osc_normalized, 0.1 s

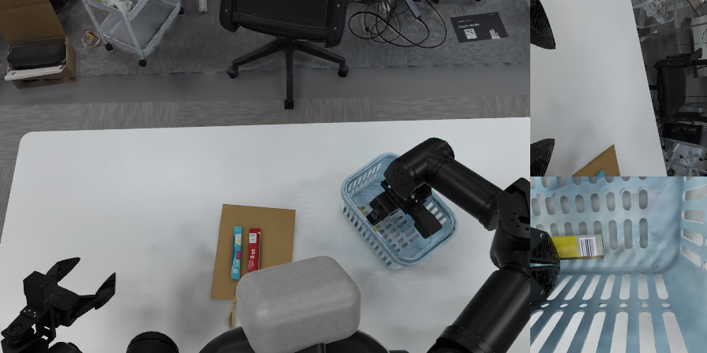R 392 -237 25, -18 27 -95, -53 79 32, 0. L 265 435 189, 75 -33 -57, -39 -92 3, 92. Camera 23 32 1295, 38 1 -92, -2 -100 -1

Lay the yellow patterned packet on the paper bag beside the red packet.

[0.019, -0.029, 0.002, -0.061, -0.042, 0.010, 1.00, 0.000, 0.000, 0.000, 0.000, 0.000, 0.000, -1.00]
